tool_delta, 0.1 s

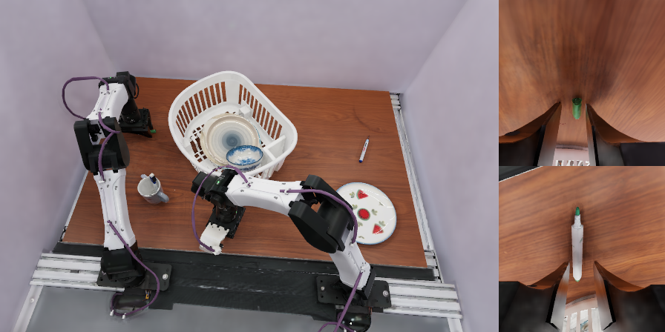R -48 880 310, -8 99 -14, -94 -3 35, 33. L -359 891 646, -8 100 4, -7 -5 100, 33. Camera 906, 1 87 49, 100 -1 0

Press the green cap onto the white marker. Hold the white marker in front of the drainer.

R501495514504500501493 L501504505499500501494
